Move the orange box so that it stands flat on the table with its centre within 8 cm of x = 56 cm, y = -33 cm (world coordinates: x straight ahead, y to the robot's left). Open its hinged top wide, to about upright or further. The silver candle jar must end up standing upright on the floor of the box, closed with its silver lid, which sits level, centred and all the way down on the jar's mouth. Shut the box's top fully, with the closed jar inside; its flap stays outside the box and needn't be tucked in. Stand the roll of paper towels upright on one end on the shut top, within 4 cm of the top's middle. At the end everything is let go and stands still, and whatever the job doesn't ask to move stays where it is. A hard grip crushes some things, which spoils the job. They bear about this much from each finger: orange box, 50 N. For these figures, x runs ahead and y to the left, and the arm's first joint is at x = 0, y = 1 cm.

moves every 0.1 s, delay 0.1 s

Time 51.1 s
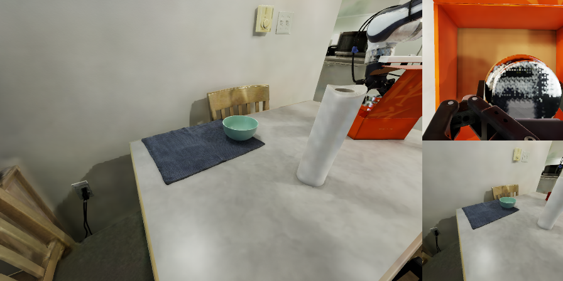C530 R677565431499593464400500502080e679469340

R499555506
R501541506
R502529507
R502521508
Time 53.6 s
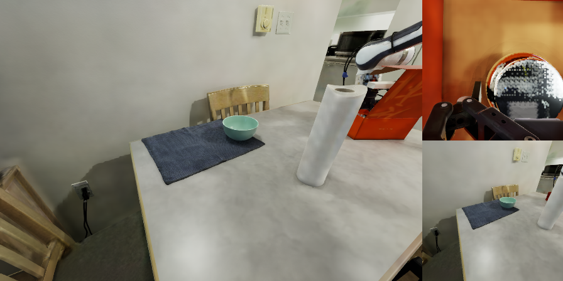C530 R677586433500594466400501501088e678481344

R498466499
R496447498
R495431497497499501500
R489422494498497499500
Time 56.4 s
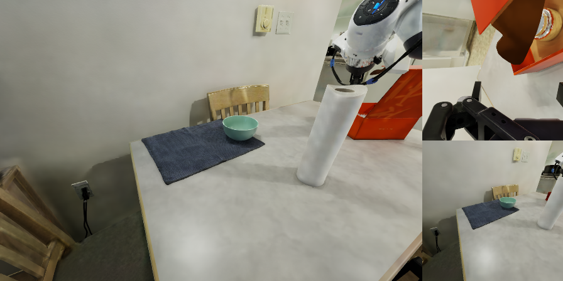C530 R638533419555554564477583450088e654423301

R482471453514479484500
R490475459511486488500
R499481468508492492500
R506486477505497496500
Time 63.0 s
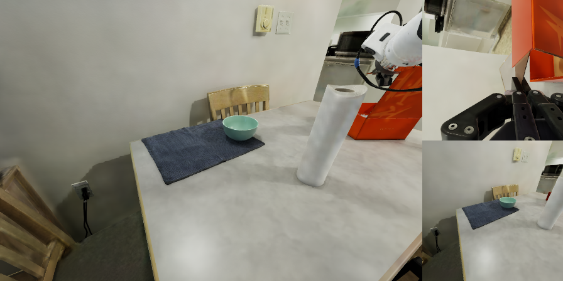C530 R645523410549537579500591458003e656417285

R498502551493499501498
R497504550493499501498
R496510551493499502498
R496514551493499502498
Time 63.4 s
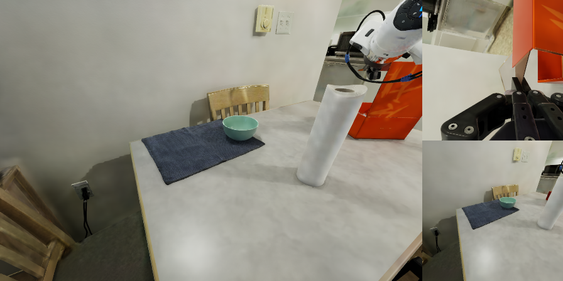C530 R646523423550541576500588452003e657420294

R496515549493498502498
R496522548490498502498
R496527547486498502498
R496529543485499502498
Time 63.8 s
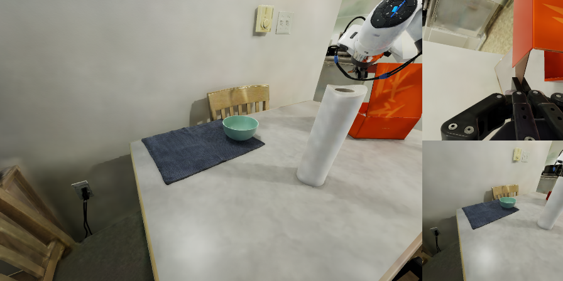C530 R647526436550547573500584445003e658425305

R496534542484499502498
R496538541483499502498
R496539537484498503498
R496543535484498503498
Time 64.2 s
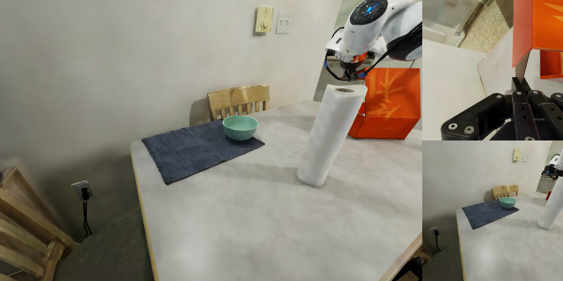C530 R647535446550559563500573432003e659433316

R496545533484498503498
R495543531485499503498
R495545527482499502498
R495546523479500502498
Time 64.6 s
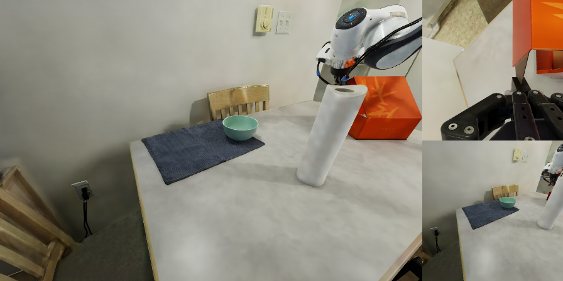C530 R647547453549570553499561420003e660443327

R495549517476500502498
R495550514475500502498
R495538511482500502498
R495535508484501502498
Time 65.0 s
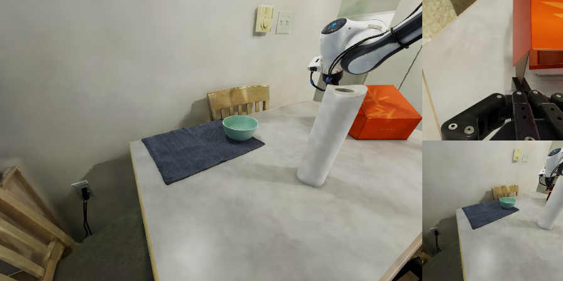C530 R647560456548580535500540408003e660455335

R495531506486501501498
R495526505488501501498
R495522504490501501498
R495519504492501501498
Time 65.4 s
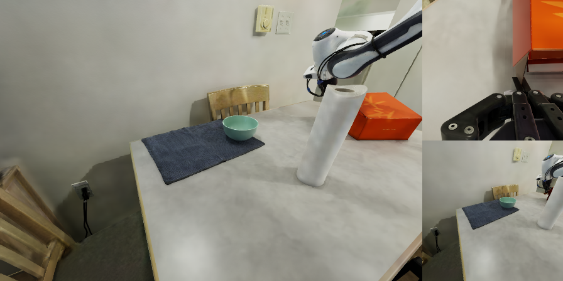C530 R647570456548585522499526403003e660466341

R495515504493501501498
R495509504496501500498
R495506504497501500498
R495505504498501500498
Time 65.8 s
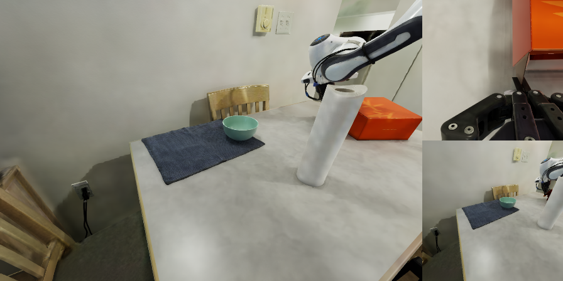C530 R647576456547587516499518402003e658473343

R495504504497501500498
R495505504497501500498
R495505504497501500498
R495503504
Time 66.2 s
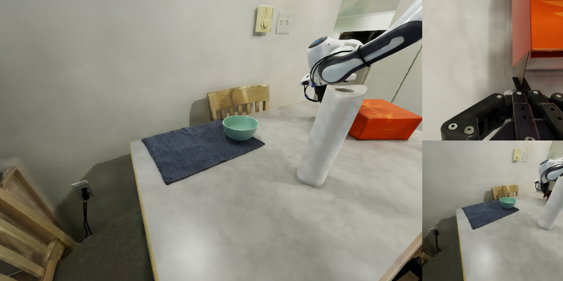C530 R647578456547587512499514401003e658476344

R495500505
R495497505
R495495505
R495494505
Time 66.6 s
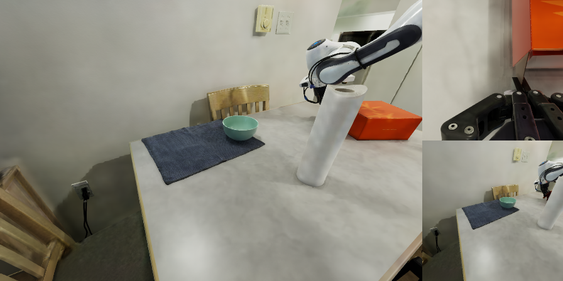C530 R647580455547588510498512401003e657479344

R495494505
R494495505
R495497503
R495499502
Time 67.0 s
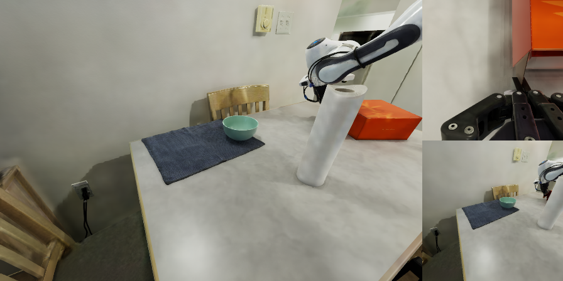C530 R647579456547588511498513401003e656479344

R497500501
R498501500
hold
hold
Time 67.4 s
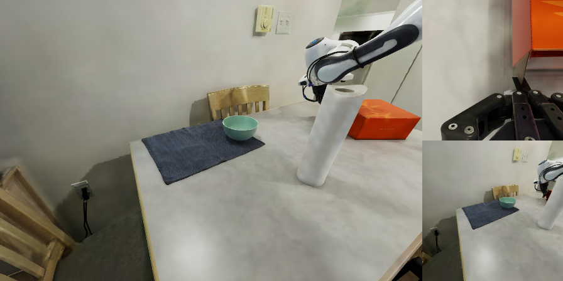C530 R646578457547588511498513401003e656479344

hold
R500500500500499500540
R500499500500499500540
R497494499500500500540
R496488499500500499540
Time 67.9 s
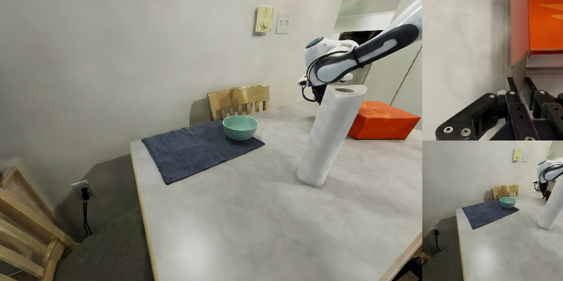C530 R645578457547588511498513401019e656479344

R489472495500500499536
R482456491500500499528
R474446474500501500540
R470442459499502502538
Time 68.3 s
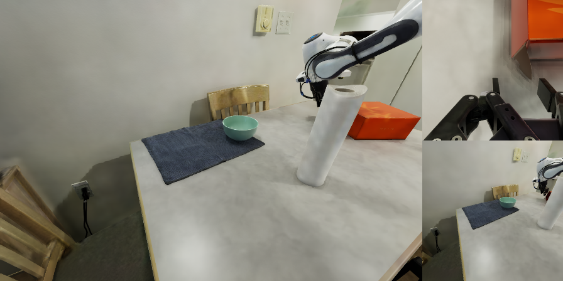C530 R640573457545588512499514401054e655477344

R470445440498504503529
R473450428498505504520
R478454420498505504512
R482456417498505504500
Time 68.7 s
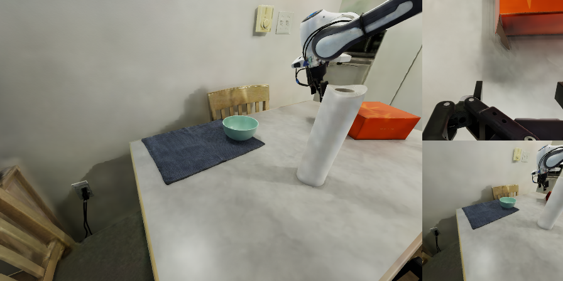C530 R626558447540591511497513401087e654463339

R484458415498506504500
R484459416499506504500
R484460418500506505500
R484460419500505505500
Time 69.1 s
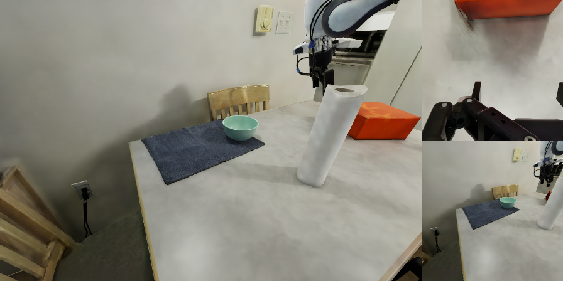C530 R614546427534594507494510401088e657446329

R485461421500506505500
R486461422501506504500
R486462424501506504500
R486463425501507505500
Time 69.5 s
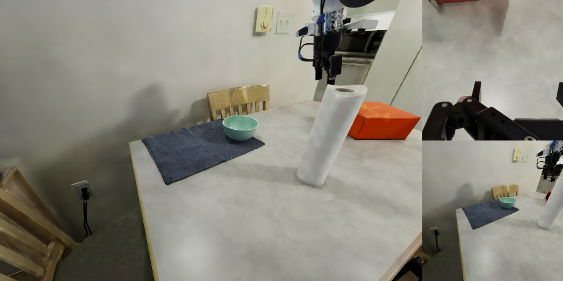C530 R602534407526596504491507401088e658433316

R486464426501508508500
R486465427501510510500
R488467428501511511500
R490470429501510511500
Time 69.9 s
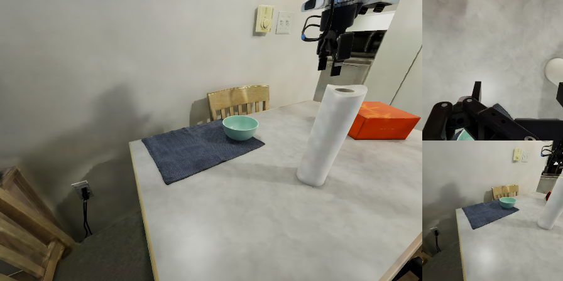C530 R589522387514599500485502401088e656423299

R491476429502509508500
R492481430504508505500
R492487430505507502500
R490490430505507502500
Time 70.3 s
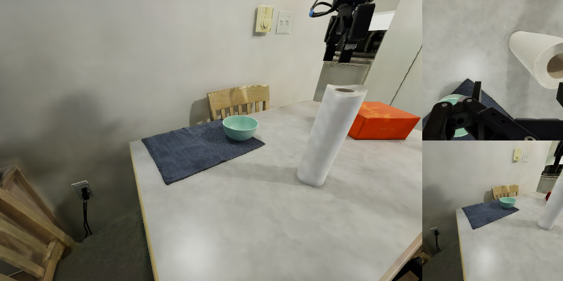C530 R578513366501600496479496402088e650417277

R500495451505506500500
R511499474505505499500
R520502494504505498500
R521504503502505499500
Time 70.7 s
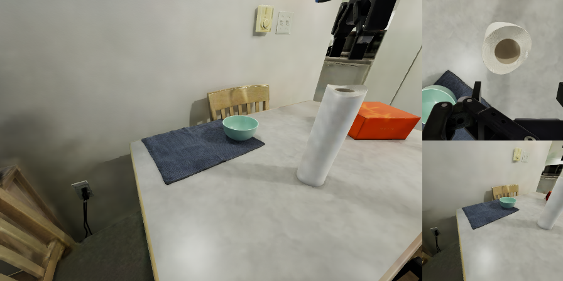C530 R571509350499600499478498402088e646416260

R519506505501505500500
R517506504501504500500
R513504502501503500500
R508502500
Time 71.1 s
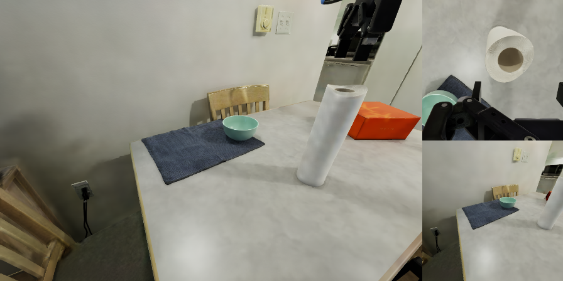C530 R575510351499600498475498403088e646417258

R504500499
hold
hold
hold
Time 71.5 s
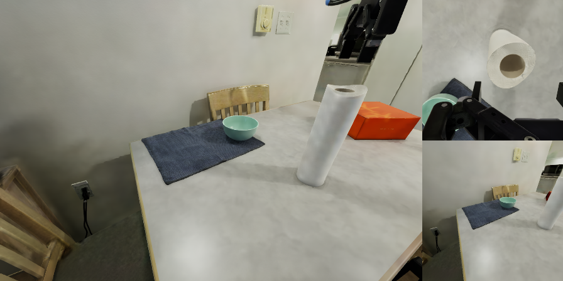C530 R577511351500600500474500403088e645417256

R498500500
R498501500
R498501500
R498501500
R498501500
R498501500
R498501500
R498501500
R498501500
R498500500
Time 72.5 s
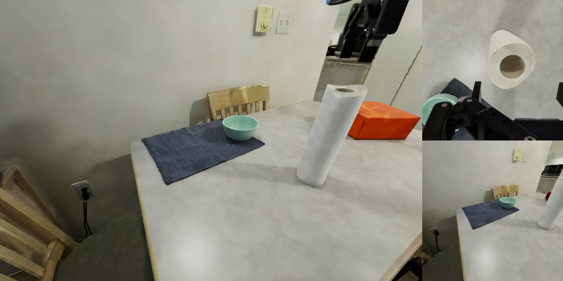C530 R577511351500600500474500403088e645417255

R498500501
R498499501
R498498501
R499498501
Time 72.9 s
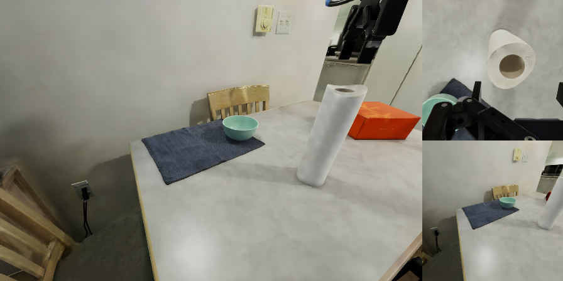C530 R577511351499600500474499403088e645417256

hold
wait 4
R504509499
R507517498
R508525498
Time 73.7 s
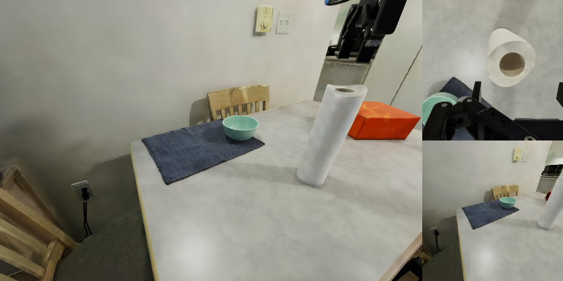C530 R576511351499600499474499403088e645417256

R508530499
R506530499
R505528499
R504526500
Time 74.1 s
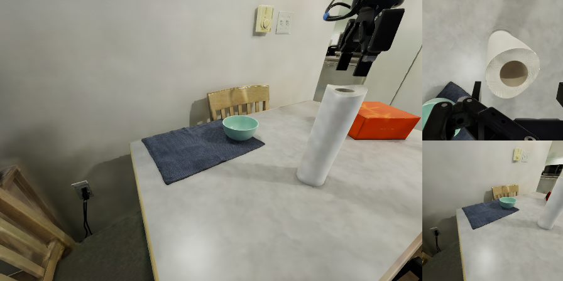C530 R577518350499600498474498403088e645417258

R504524501
R505523501
R505523502
R506523502502501498500
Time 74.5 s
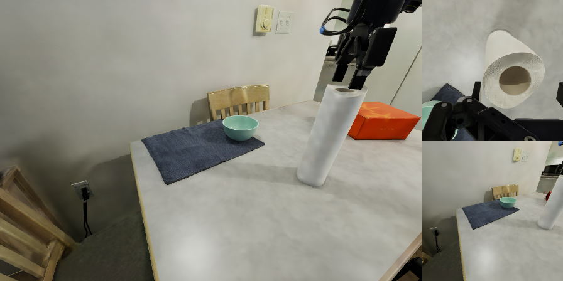C530 R577524350498600498475498403088e646416261

R506523503502502498500
R506518503502502498500
R506512503502502498500
R506507503502502498500
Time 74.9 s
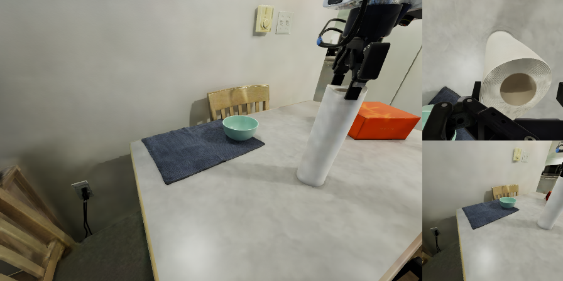C530 R577529350498600498475498403088e646416264

R506504503502501498500
R506504503502501498460
R506504502502501498460
R506504502502501498460
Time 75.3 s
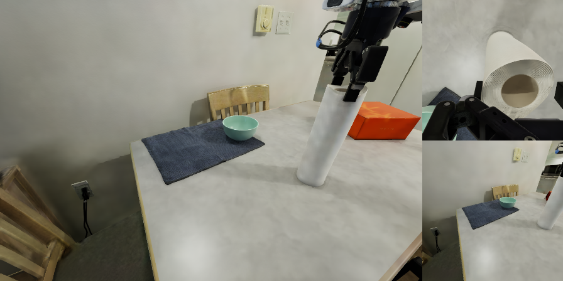C530 R577530350498600499475498403080e646416265

R505503501501501499460
R504503500501501499460
R504502500501501499460
R504501500501500499460
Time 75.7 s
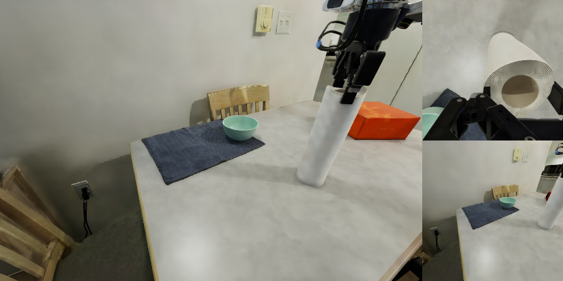C530 R577530350499600499474499403068e646416264

R504501500
R504501500
R503501500
R503501500
R503501500
R503501500
R503501500
R503501500
R503501500
R503501500
R503501500
R503501500
R506478502
R508455504
R524447517500504499490
R534443527500506500490
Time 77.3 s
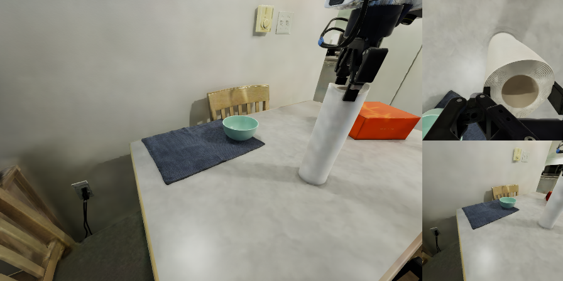C530 R580527352501600501473501404068e646416263

R543451535499508502490
R549459539498508503490
R552466542497508503490
R552468543497508502490
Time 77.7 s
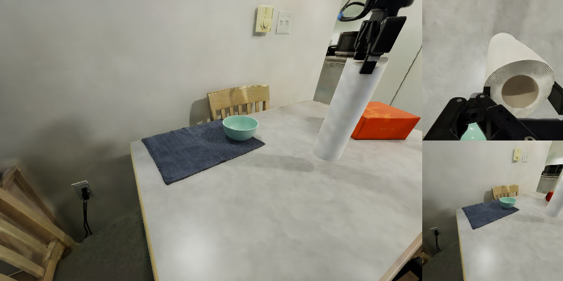C530 R594515363502600503463503407068e647416259

R552470543497507502490
R549471544497507502490
R549473545496506503490
R549474546496505503490
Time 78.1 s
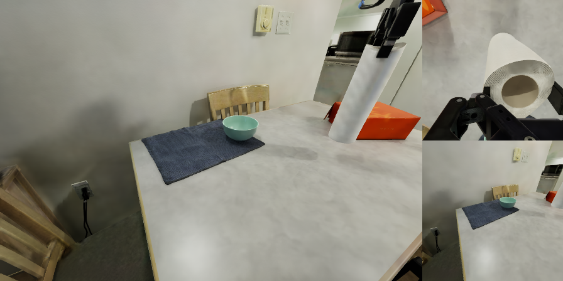C530 R612508376503600503452504412068e649416263

R550476548496505503490
R550477549496505503490
R550479549496505503490
R550481550496505504490
